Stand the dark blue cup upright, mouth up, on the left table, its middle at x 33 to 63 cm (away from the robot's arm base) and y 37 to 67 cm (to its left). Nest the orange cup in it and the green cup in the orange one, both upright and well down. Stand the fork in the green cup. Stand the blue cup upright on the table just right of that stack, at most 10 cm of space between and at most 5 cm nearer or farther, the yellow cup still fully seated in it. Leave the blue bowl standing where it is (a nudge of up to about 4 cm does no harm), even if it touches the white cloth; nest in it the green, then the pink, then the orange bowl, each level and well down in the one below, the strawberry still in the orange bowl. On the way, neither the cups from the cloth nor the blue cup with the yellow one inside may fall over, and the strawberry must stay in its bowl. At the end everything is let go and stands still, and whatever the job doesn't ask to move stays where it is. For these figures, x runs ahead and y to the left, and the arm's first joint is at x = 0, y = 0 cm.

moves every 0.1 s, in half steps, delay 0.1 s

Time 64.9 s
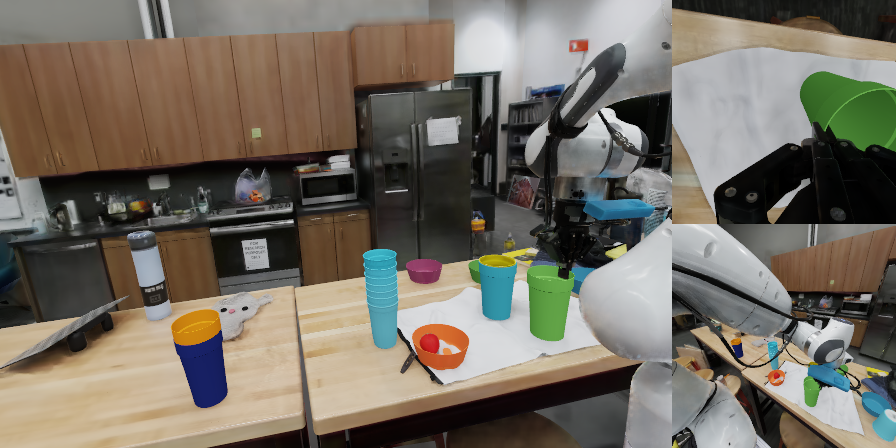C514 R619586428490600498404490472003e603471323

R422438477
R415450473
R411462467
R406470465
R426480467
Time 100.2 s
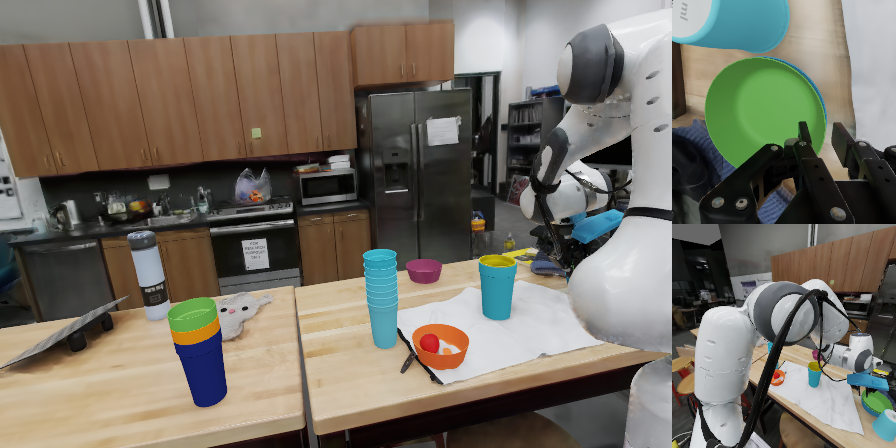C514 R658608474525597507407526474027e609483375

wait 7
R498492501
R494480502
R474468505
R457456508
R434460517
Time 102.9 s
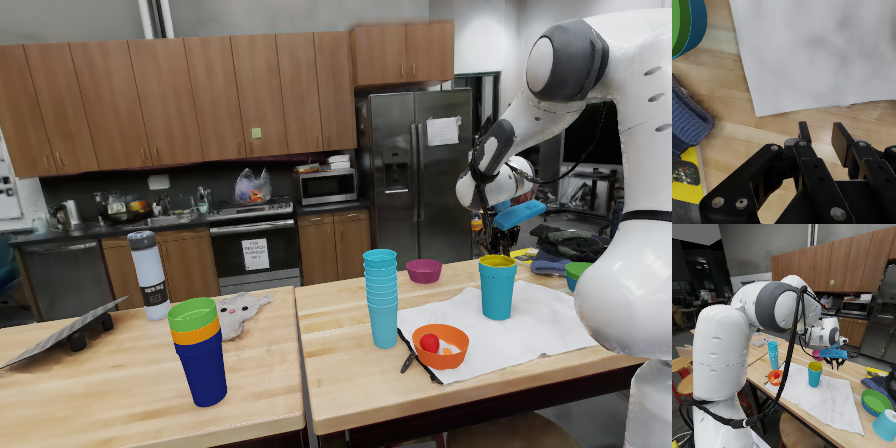C514 R613600488522597508407524473027e597483377

R442512552498504494505
R433512557498504494500
R448512551498504494500
R444512552498506494500
R442512552500506494500
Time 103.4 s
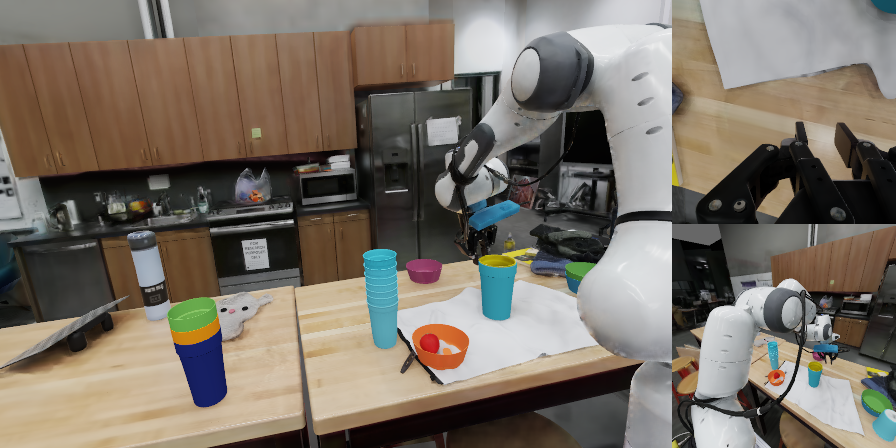C514 R600600494522597508407524472032e593486381

R431512557500506494500
R448512551500504494500
R444512552498504494500
R441512555498506494500
R432512559501506496500
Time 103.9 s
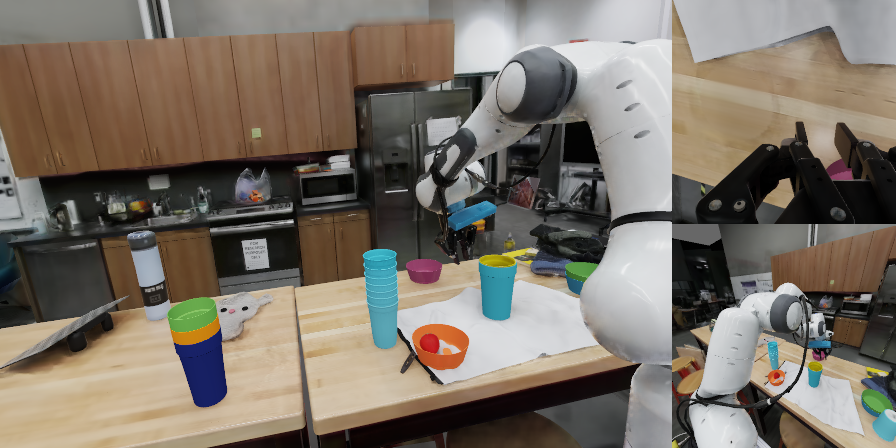C514 R588601499523597508407524472032e589489385

R446512551501506496500
R442514552501506496500
R438514553499506496500
R427514559499506496500
R444514552501506496500
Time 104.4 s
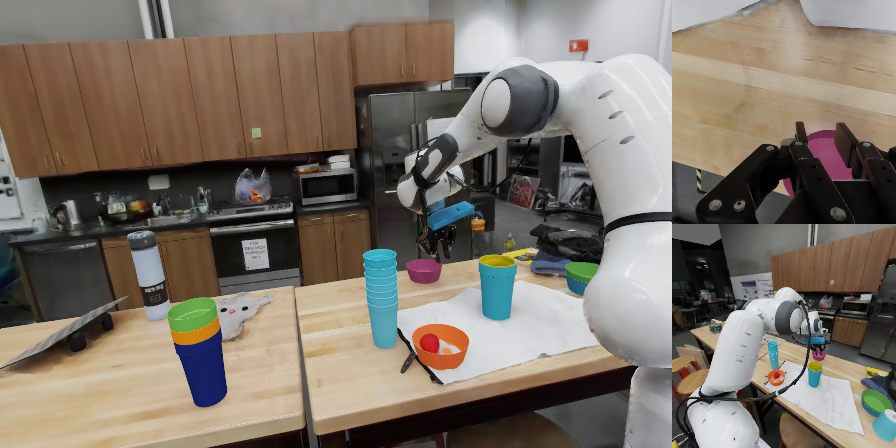C514 R575600505523597508407524472032e585494390

R440516553501506496504
R437516554501506496500
R433516557499506496500
R444516552499508496500
R452516549501508496500
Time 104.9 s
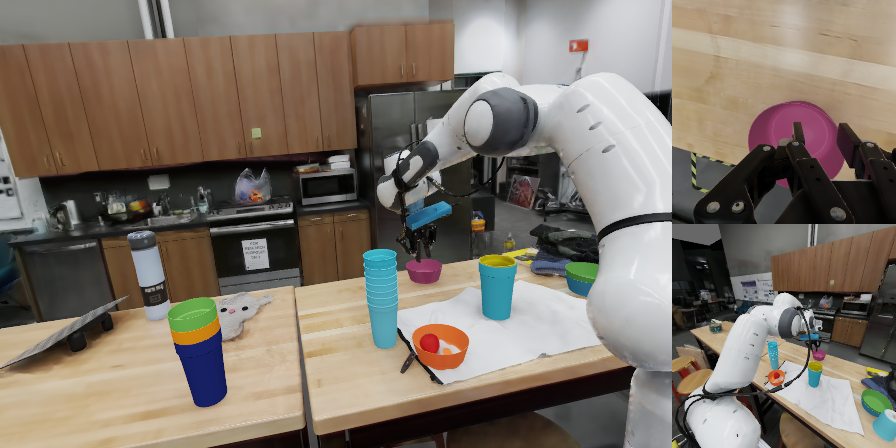C514 R561601511523597508407525471036e579501395

R461518545501508498500
R466516541501508498500
R473514537501508498500
R478514533499508498500
R482514530499508498500
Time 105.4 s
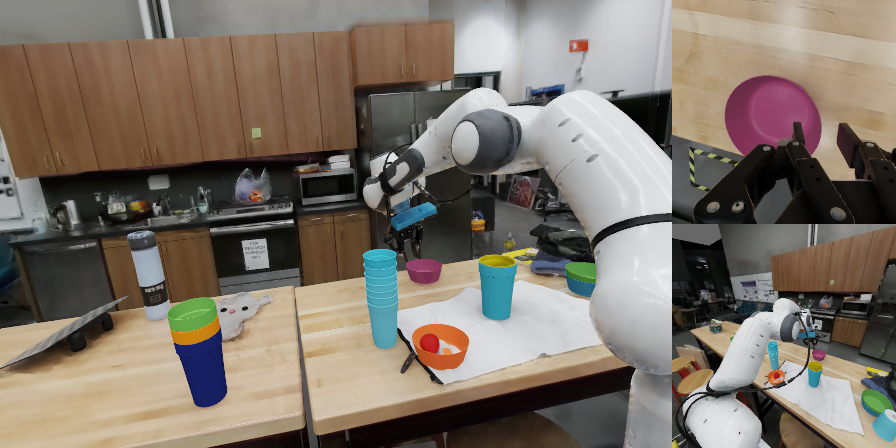C514 R553601515524597508408525472036e575508399

R485514527499508498500
R485516527500508500500
R486516525500508500500
R488514522500508500500
R493514519500508500500
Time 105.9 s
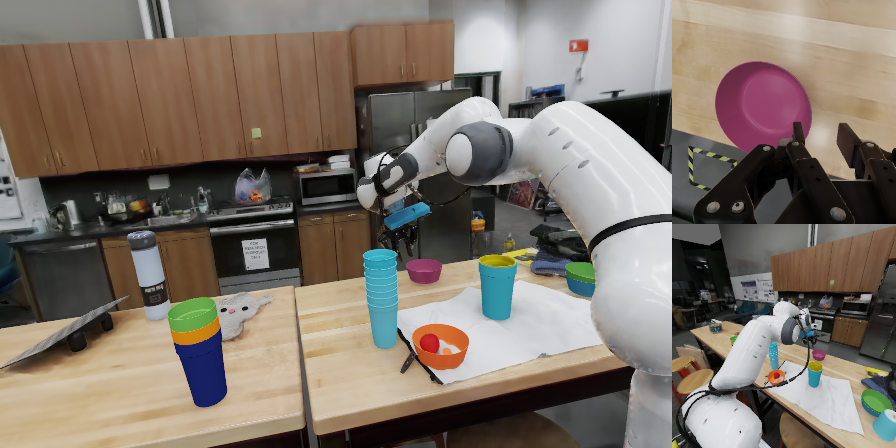C514 R549601517524597508408526471036e573513401

R496514516500508500500
R500514515500508500500
R503514512500508500500
R503514512500508500500
R503512512500506500500
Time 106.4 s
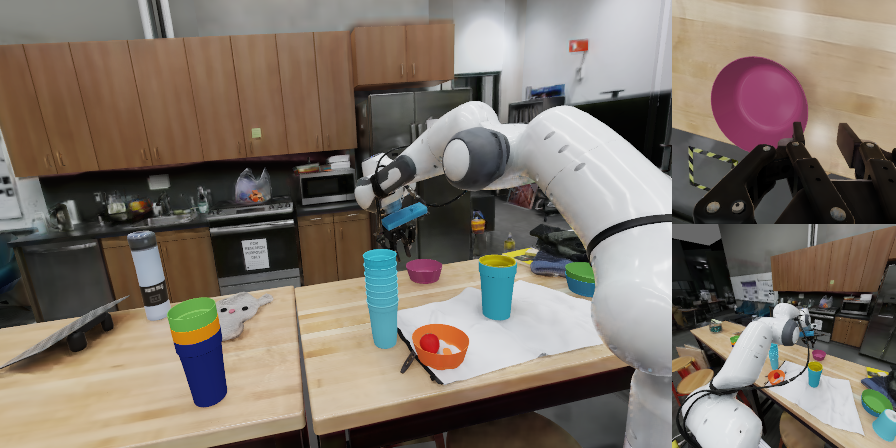C514 R548602518525597507407526472036e572515402

R503506512
R505500509
R504496507
R503494503
R502496499
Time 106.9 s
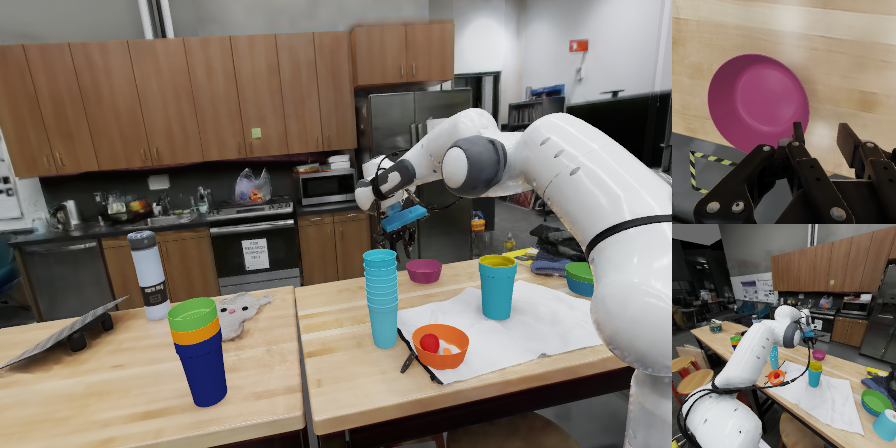C514 R548603520524597506407525475036e572518404

hold
hold
R501500498
R503500497
R501500496
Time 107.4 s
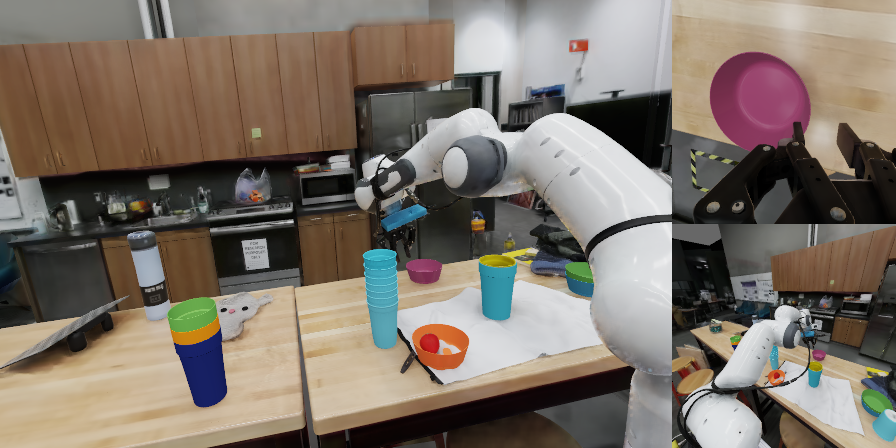C514 R548603520525597507407526474036e573518404

R501500496
R501500496
R501500496
R501500496
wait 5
R502504499
R504510501
R509526504
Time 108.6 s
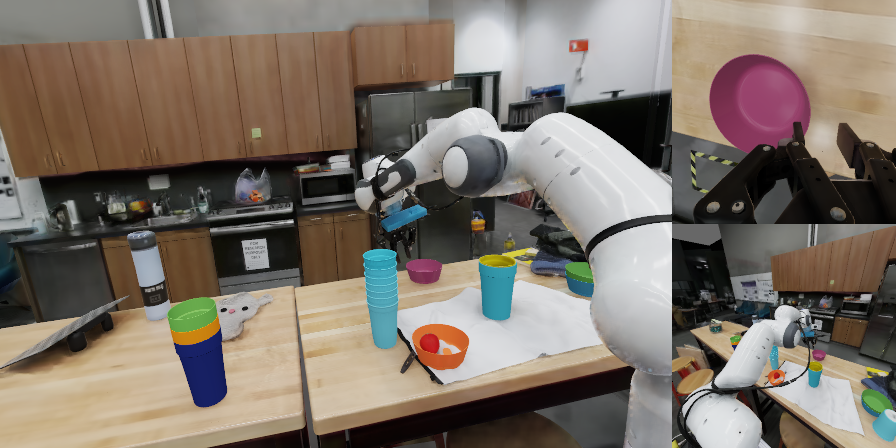C514 R548604519525597506407526474036e573518404

R512538505
R513536509
R514536513
R513534515
R511532516
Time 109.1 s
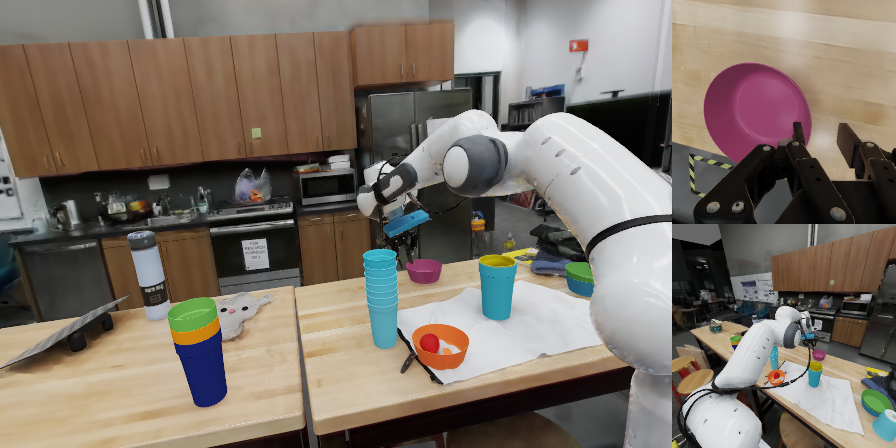C514 R550608518525597505407526474036e573518404

R509532516
R509530516
R509530518
R509530518
R507526519
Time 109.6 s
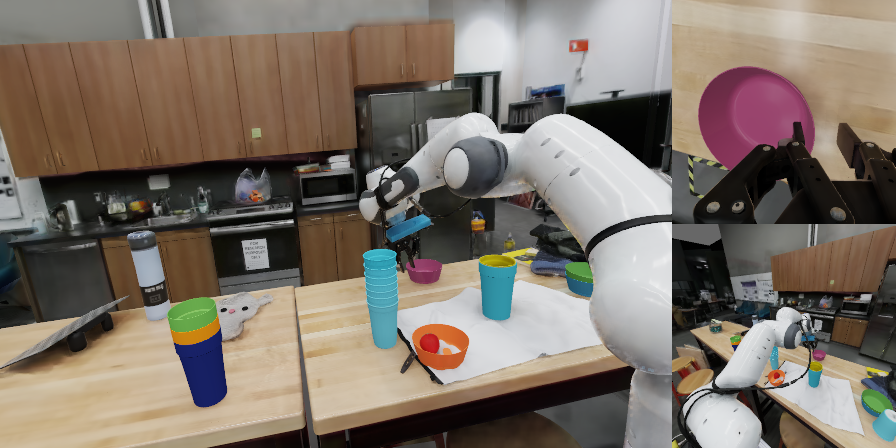C514 R551612518525597505407526474036e574519404

R507520519504500501493
R505516517504500501493
R505512517504500501495
R503512516
R503510516
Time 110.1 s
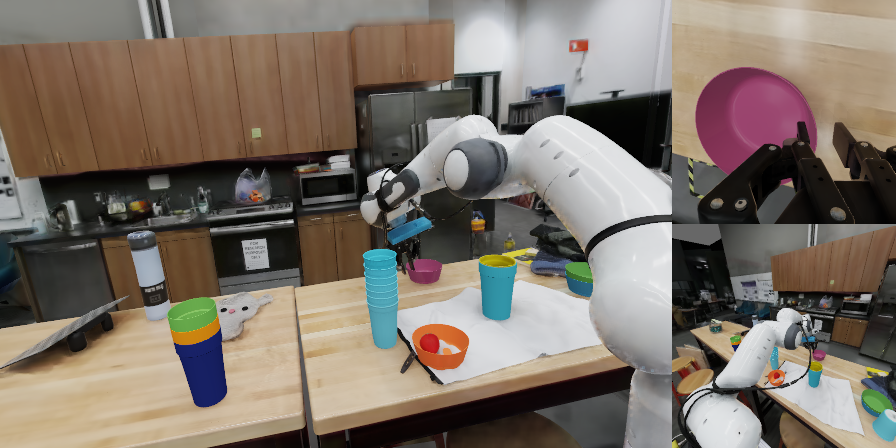C514 R552613519525597506407526474029e574519405

R504510513
R501508510
R500504508
R498500507
R497498505
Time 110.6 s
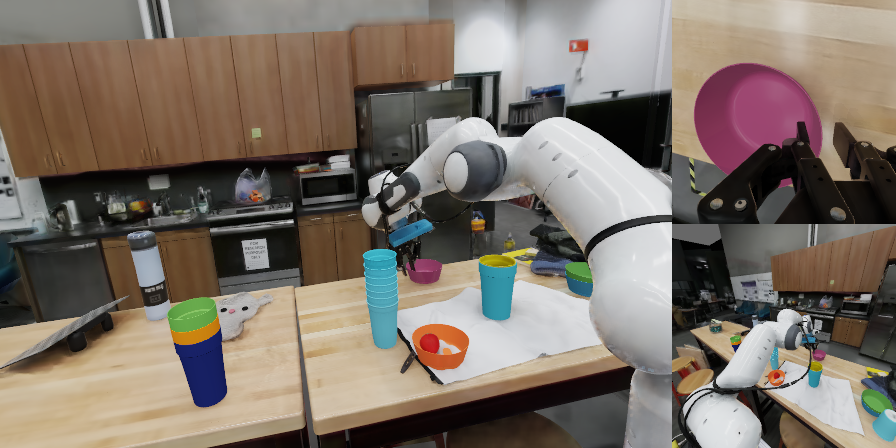C514 R552615520525597507407526474030e574520405

R497496505500500500471
R499498502500500500471
R498500501500500500474
R499500498500500500484
R499500498500500500494
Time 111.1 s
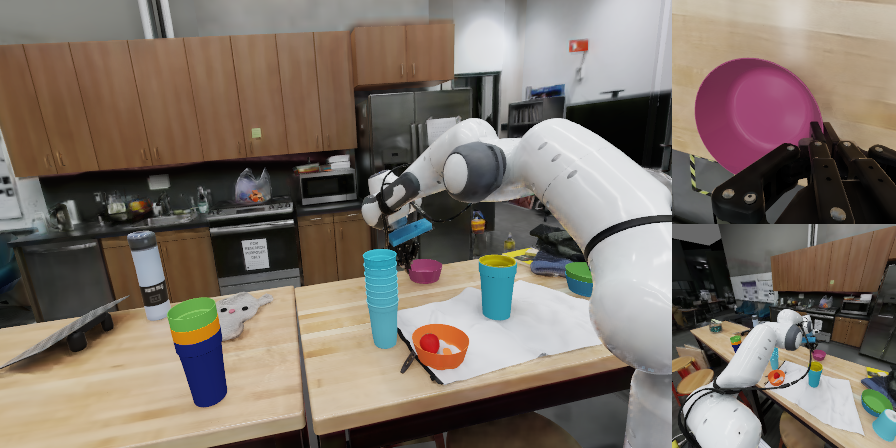C514 R552615521525597508407526475005e574521405

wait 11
R499490498
R501478498
R514458492
R527438486
R552430472
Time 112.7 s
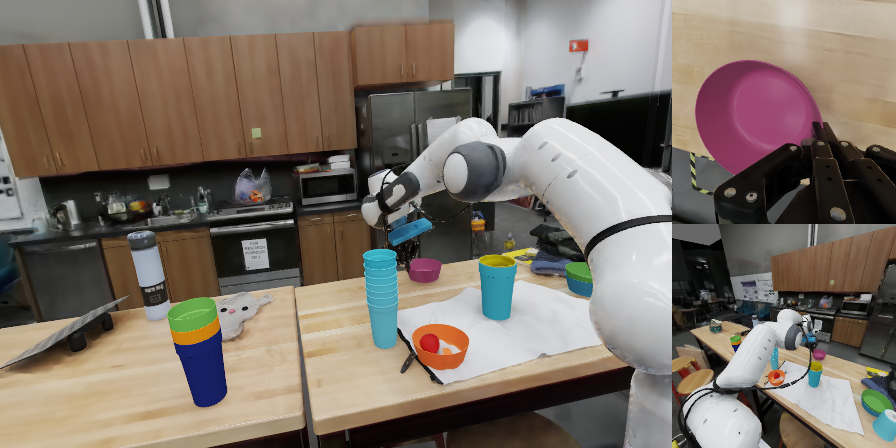C514 R552613521525597508407526475003e574520405

R574430460
R576440453
R583452449
R586464444
R589470441
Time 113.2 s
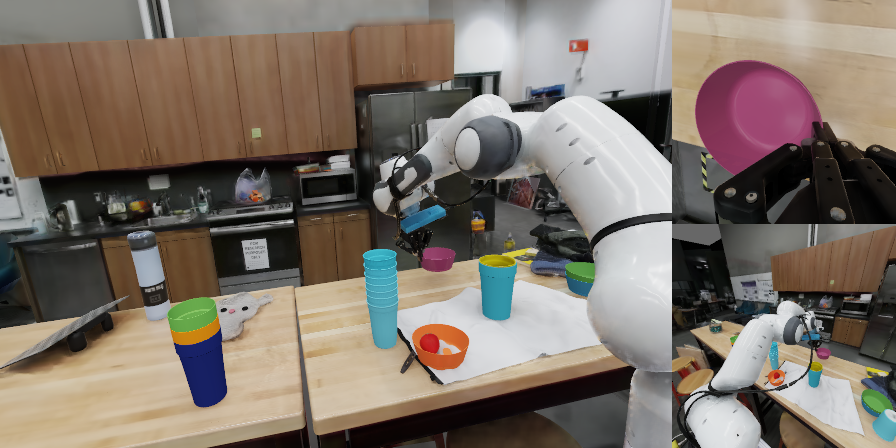C514 R564604518526596508407527477003e579509401

R567476449
R567476449
R568474449
R578472446
R564474454
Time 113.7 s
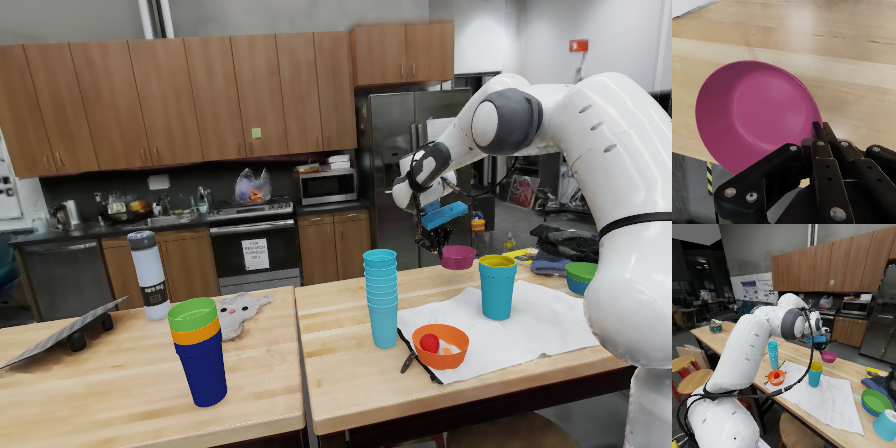C514 R578602512526596507407527477003e584500395

R565472452
R567472451
R577472449
R558474456
R562474455
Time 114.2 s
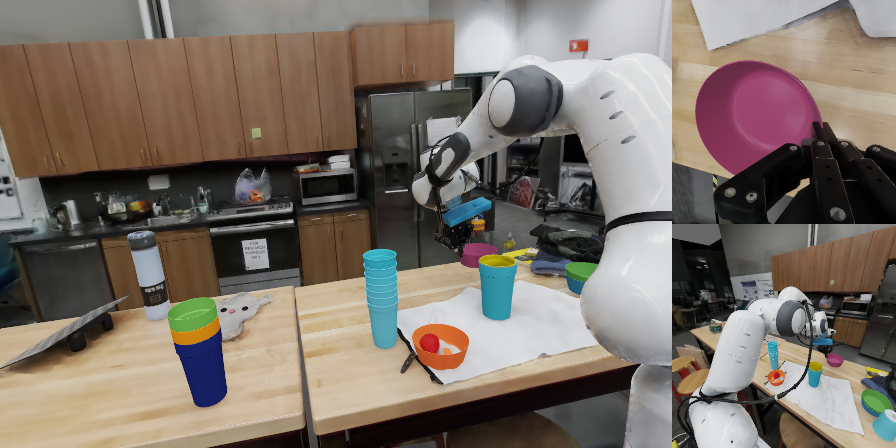C514 R592599505526596507407527477003e589493389

R564472454
R573472452
R557476459
R559474458
R561474457501496504497
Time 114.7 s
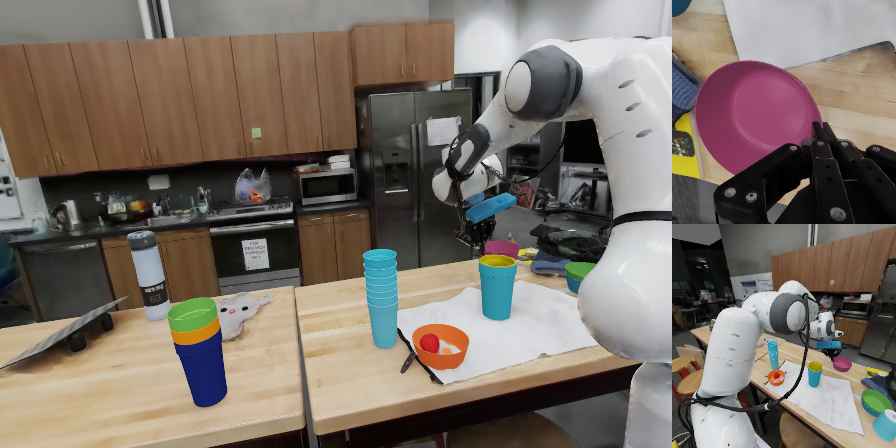C514 R606596499527596507407527477003e593488384

R570472455501496504497
R553476462501496504497
R557476460501494504497
R559478460501494504497
R569478457501494504497
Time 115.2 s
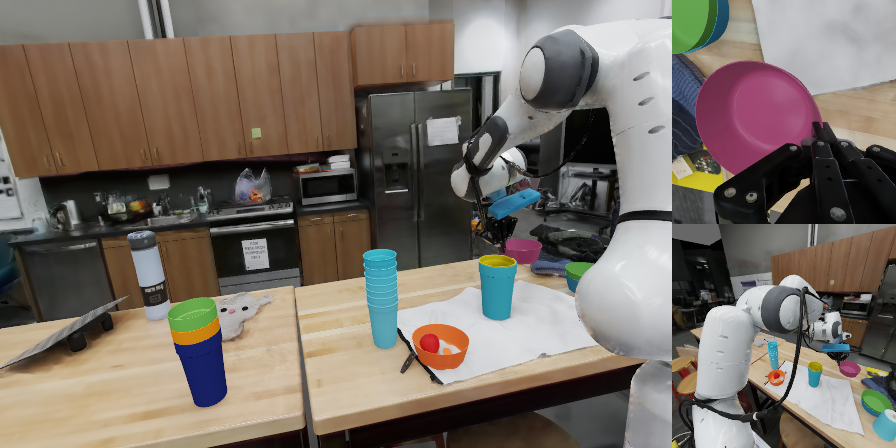C514 R619594493527596506407528477003e597484379

R554480463503494503497
R556480463503494503497
R560482462503494503497
R569482457501494504497
R555484465501496504497
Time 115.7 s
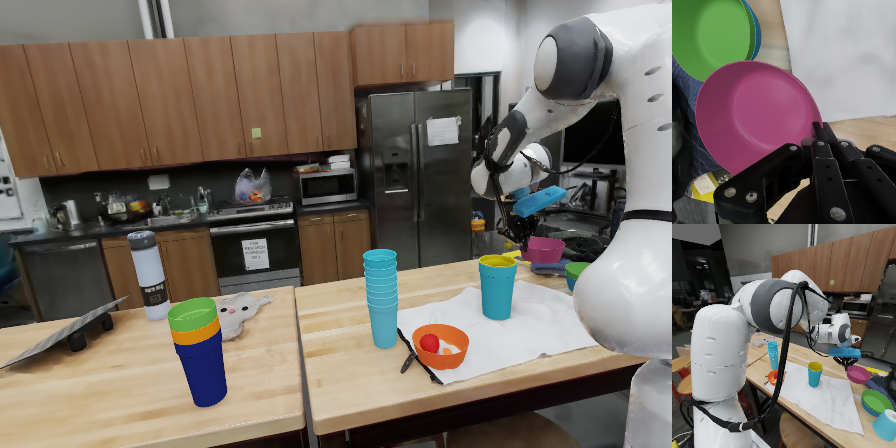C514 R632592487527596506407528476003e600482375

R556488465504496505497
R560490464504494505497
R564492463503494503497
R553490468503494503497
R544490473503494503497
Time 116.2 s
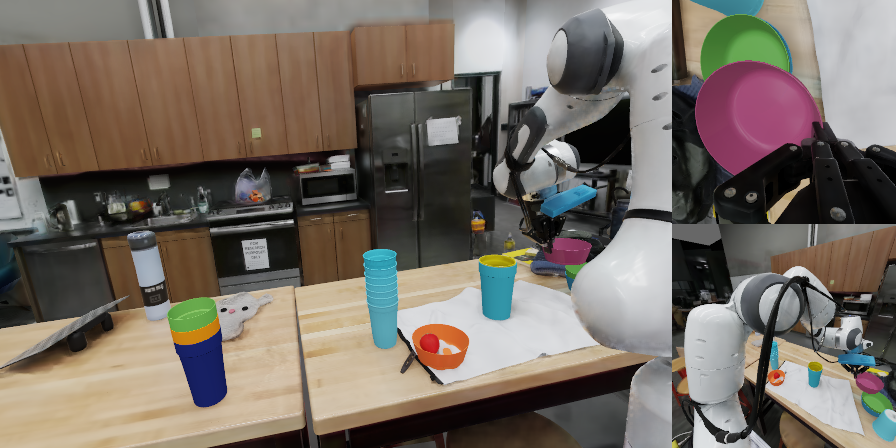C514 R646592481526596506407527477003e603480372

R535490477503494503497
R530492481503494503497
R527492484
R521490486
R516490489
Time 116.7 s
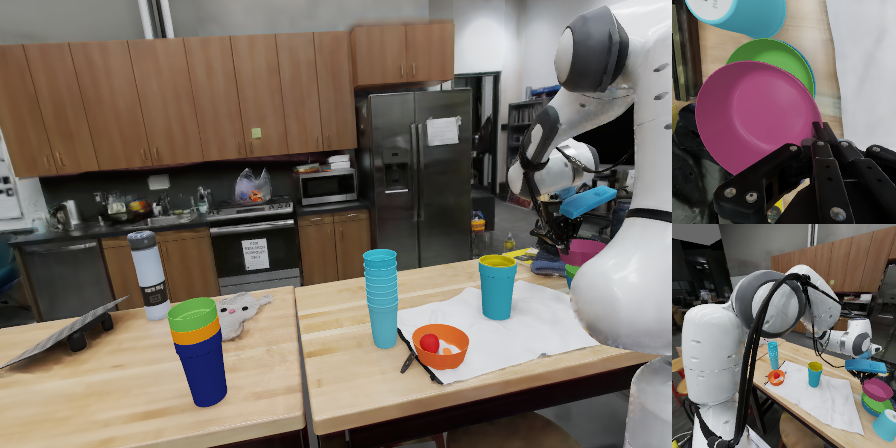C514 R654593477526596506407527476003e605479370

R514490490
R512490490
R512490490
R512490490
R508488493
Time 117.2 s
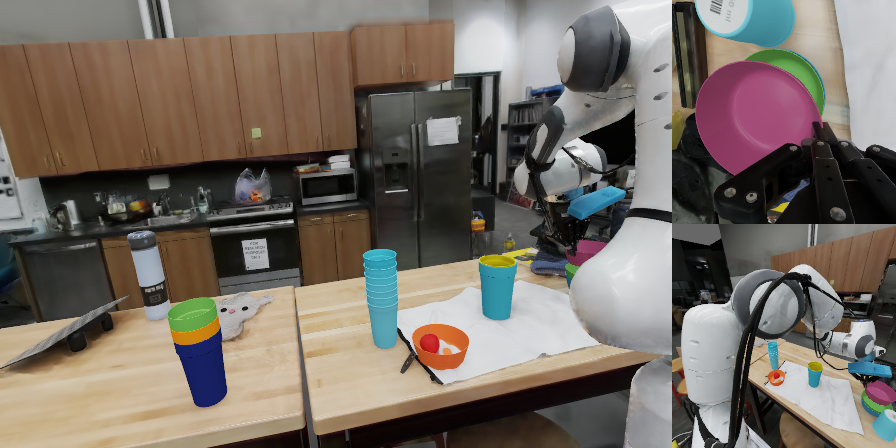C514 R657594475526596506407527476003e606479370

R503488495
R498488499
R496488499
R496488499
R496488499
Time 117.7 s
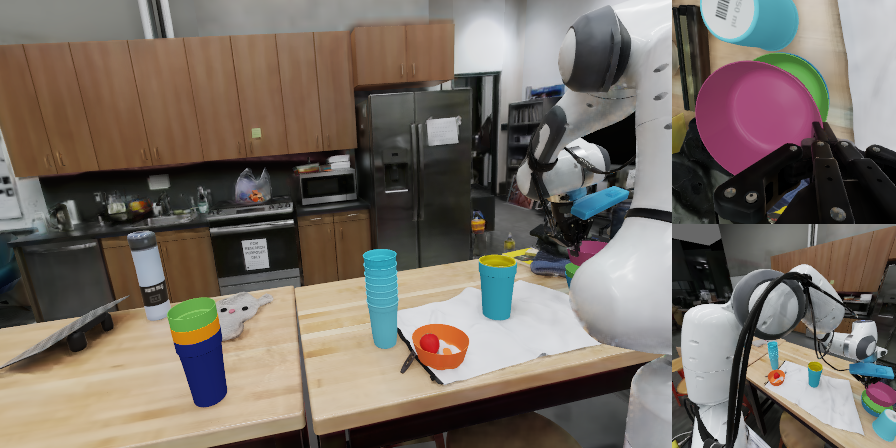C514 R658594475526596506407527476003e606479370

R497488497
R497492497
R498496499
hold
R497502503
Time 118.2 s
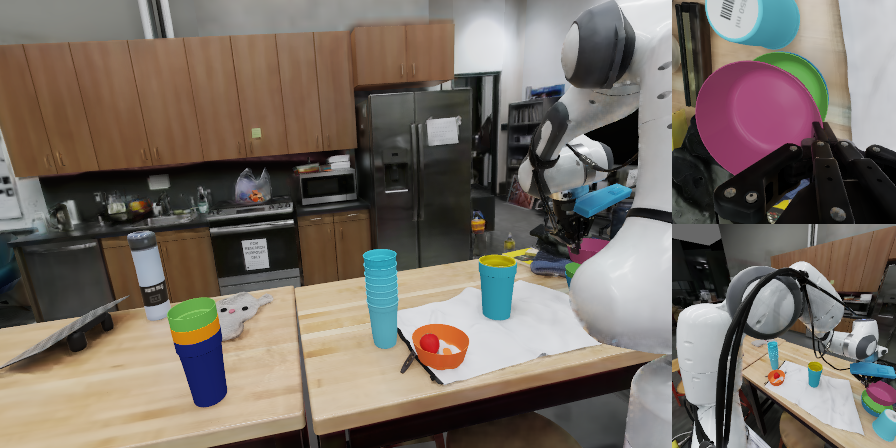C514 R658592474525597508407526475003e606478368

R497502503
hold
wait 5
R502510501
R502518501
R502538501
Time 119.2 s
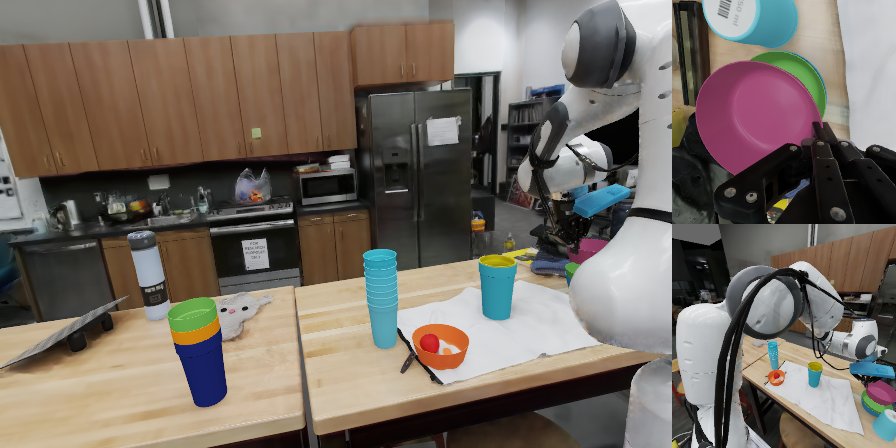C514 R658592474525597508407526474003e606479368

R502550501
R502548501
R504544501
R505538503
R505532503
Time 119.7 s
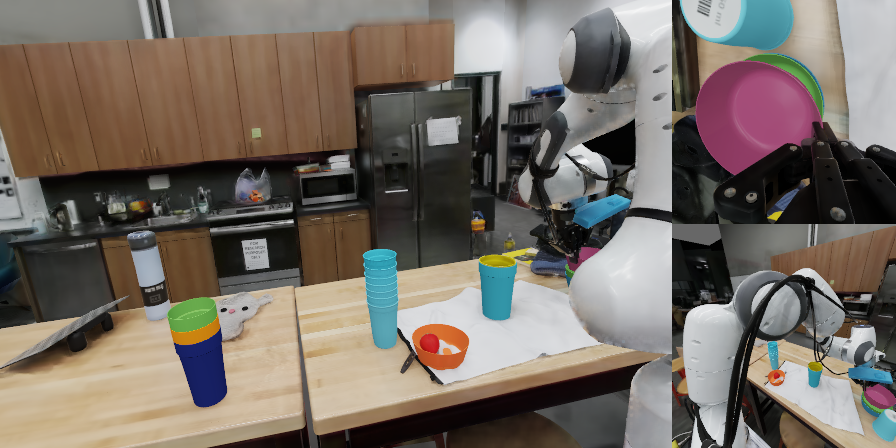C514 R658599474524597508407525474003e607480371

R504528501
R504526501
R504524501
R504524501
R505524503
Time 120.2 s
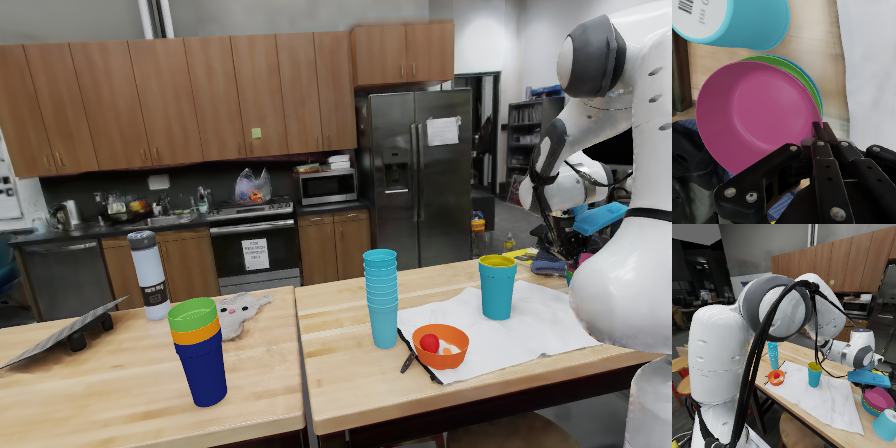C514 R657603474524597508407525473003e607481373

R505518503
R507512502
R507508502
R507506502
R505506503
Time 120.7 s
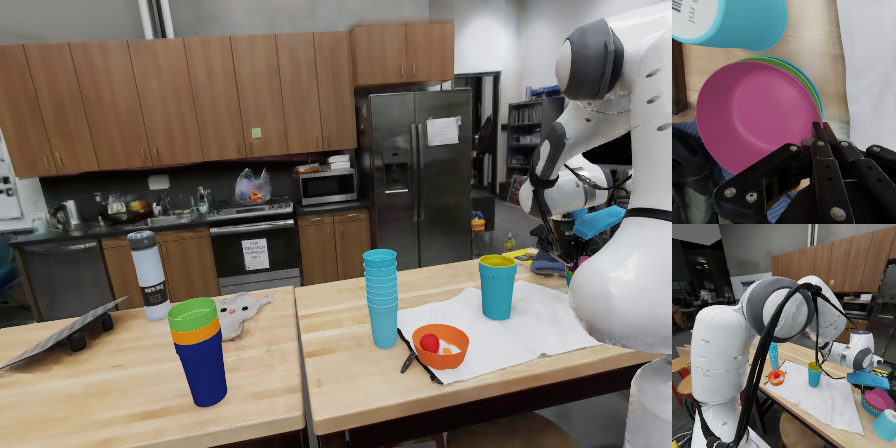C514 R657605474523597508407525474003e607482374

R505506503
R504504501
R504502501
R504500501
R504500501
hold
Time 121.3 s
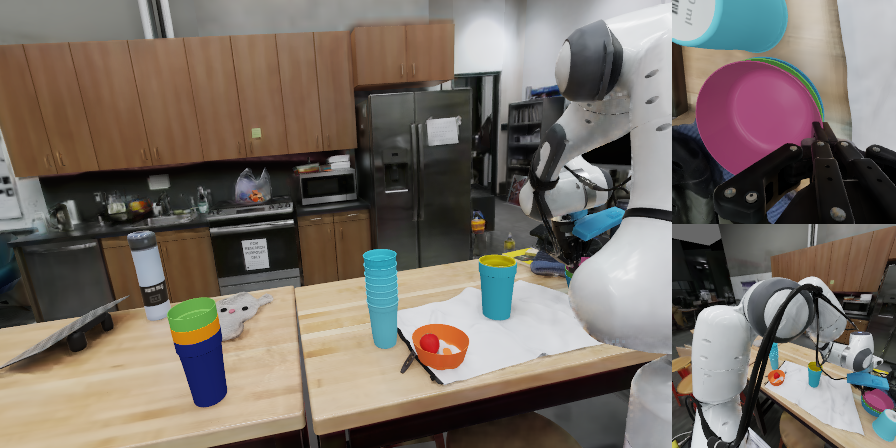C514 R658606474524597508407525475003e607482374

hold
hold
hold
hold
R501494502500500500523
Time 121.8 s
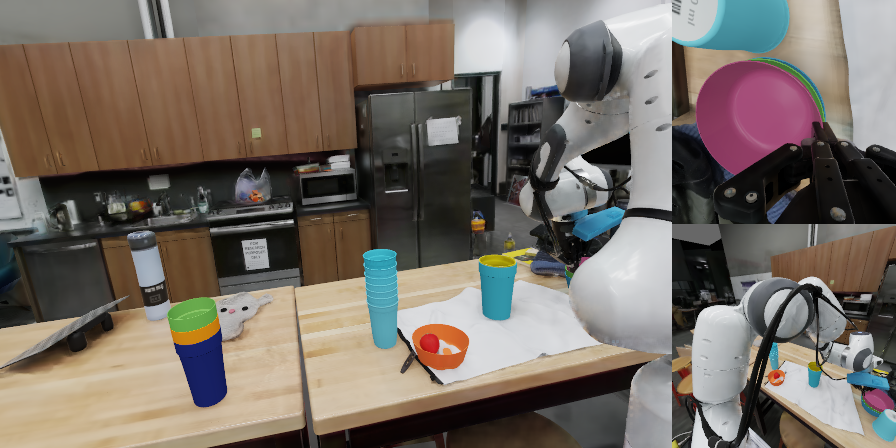C514 R658606474525597508407526474003e607482374

R501490502500502500523
R501490502500502500521
R500490500500500500512
R499492498
R499494496
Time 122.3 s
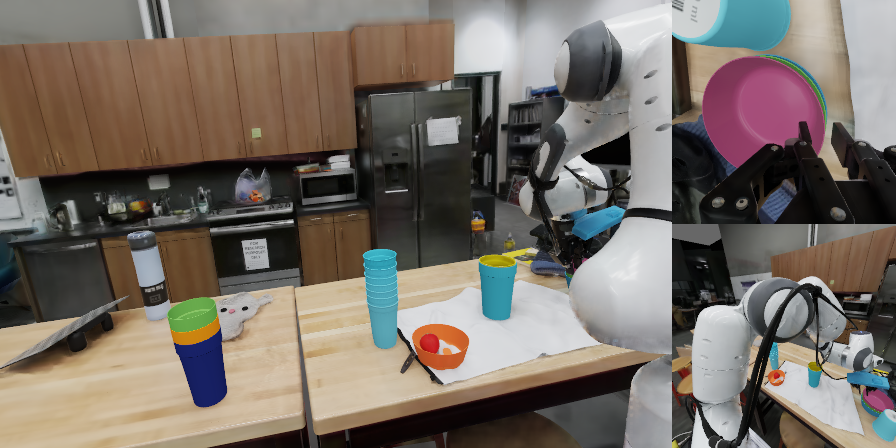C514 R658605474525596509407526475026e607482374

R499494496
R499494496
R499494496
R499494496
R499494496
R499496496
R498498494
R498500494
R498500494
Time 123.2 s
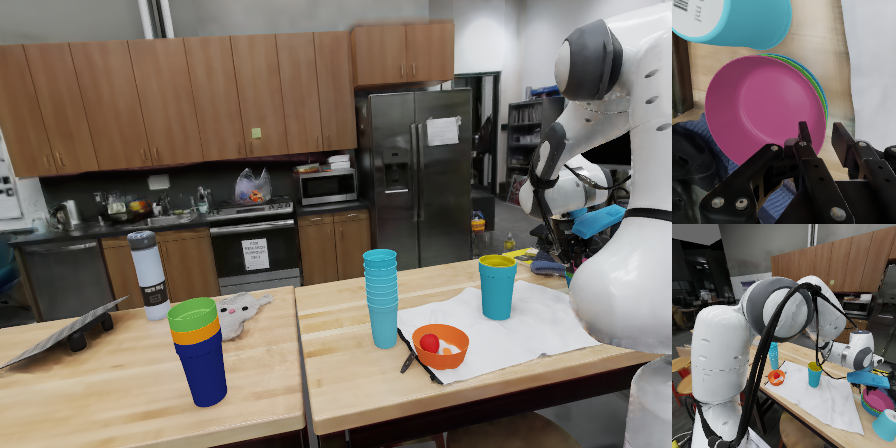C514 R658605474525596509407526475027e607482374

R499500496
hold
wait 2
R495492497
R493482496
R480466483
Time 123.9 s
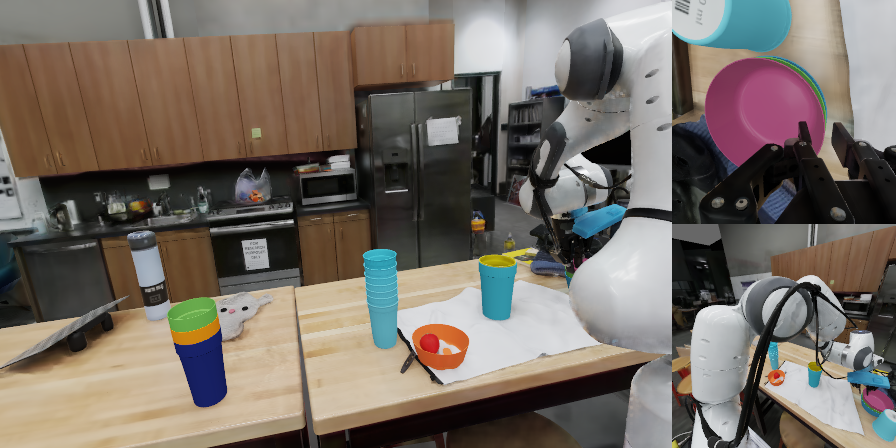C514 R658604474525597508407526475027e607481373

R468454468499500504500
R451456447498498507500
R440462430496498509500
R438470429497498511500
R432482424498496513500
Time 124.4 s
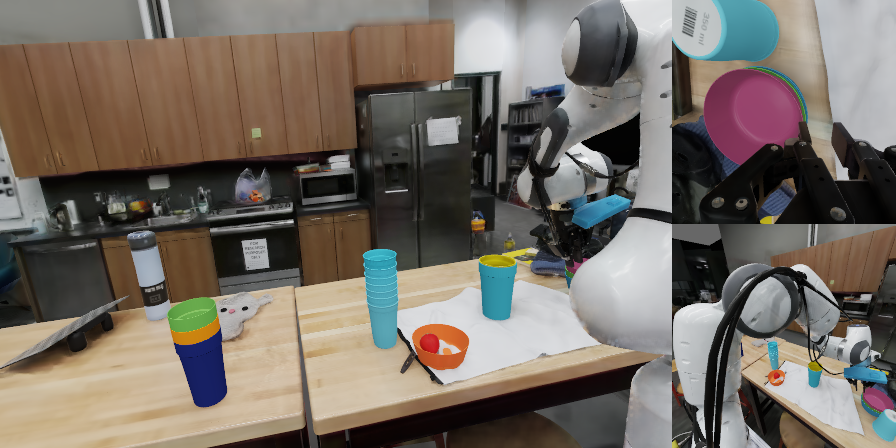C514 R653597468523597506407524473027e605477366

R427490421498496515500
R424494418499496517500
R442496438500498513500
R441494440500498513500
R435494440500498513500
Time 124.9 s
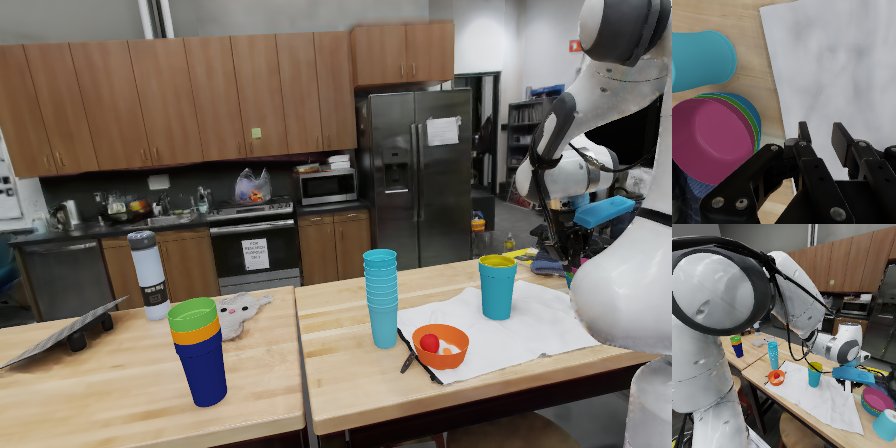C514 R643595455517598504406517470027e602473354

R425494434498498515500
R439494449500498513500
R437492449500498513500
R431492447500498513500
R421494442498498515500
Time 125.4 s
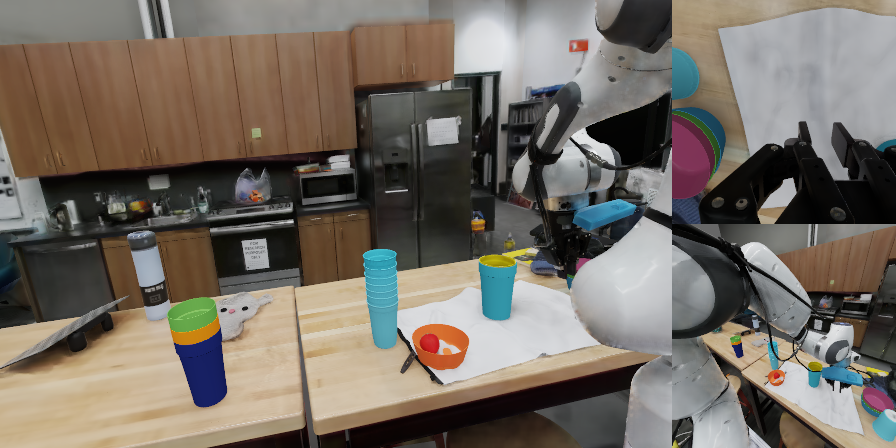C514 R632595445510599502406510468027e599471344

R438494458500498513500
R432492459500498513505
R428492460500498513505
R414492456500498515500
R432494468501498512500
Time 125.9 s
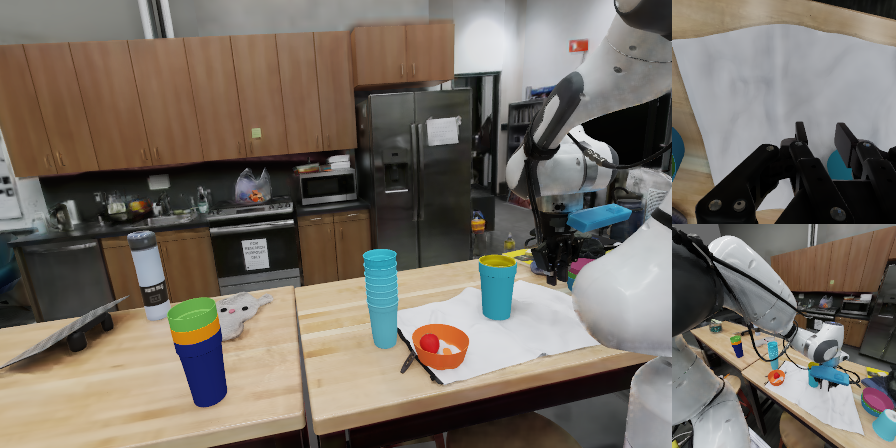C514 R620594436504600499406503466032e598470335

R429492471501498512500
R423492470500498513500
R410492470498498515500
R429492479499498511500
R428494483499500511500
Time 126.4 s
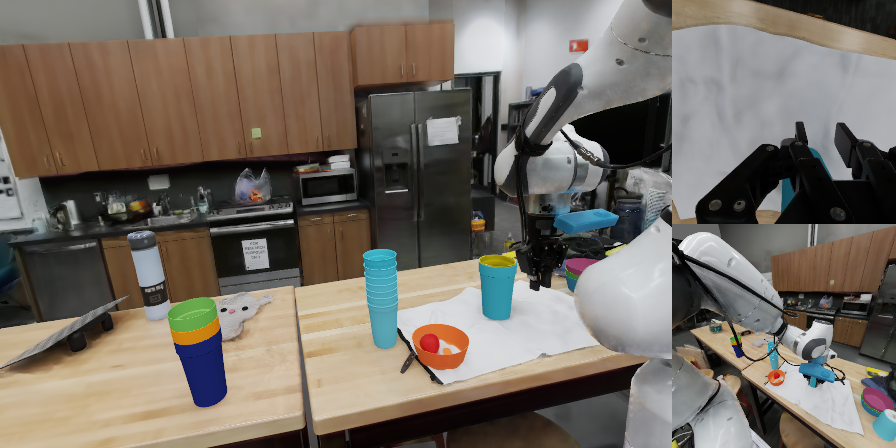C514 R606593430497600497407496463032e597470328

R421494486500500513500
R408496483498500515500
R428496490499502511500
R427500492499502511504
R421506494499502511500
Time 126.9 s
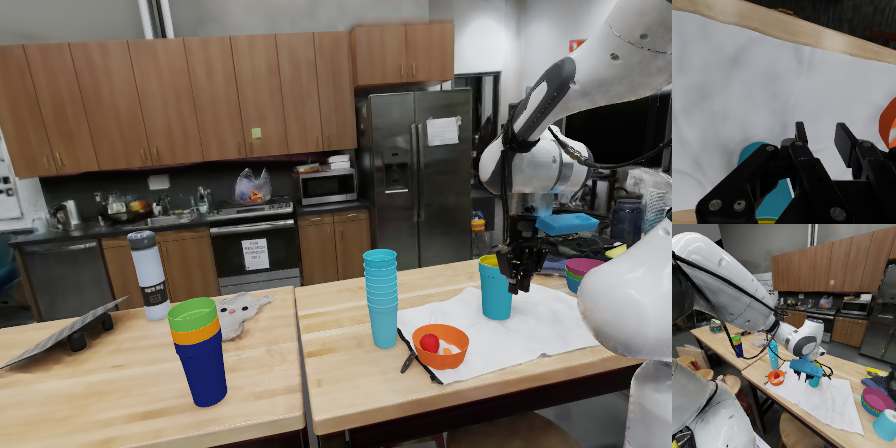C514 R593593426490599494409489460032e597470325

R407510494497502511500
R401520495497502511500
R400528500497504511500
R410534505497504511500
R432532511498506509500
